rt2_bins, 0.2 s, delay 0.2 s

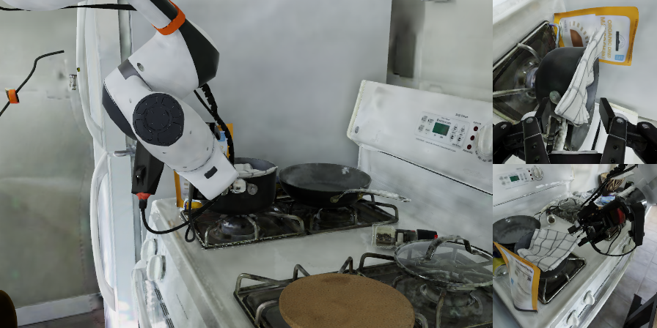R 486 270 143, 49 75 -45, 25 38 89, 65. Camera 163 -655 417, 37 89 -26, 92 -39 0

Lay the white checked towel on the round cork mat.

0 128 128 128 129 128 128 240
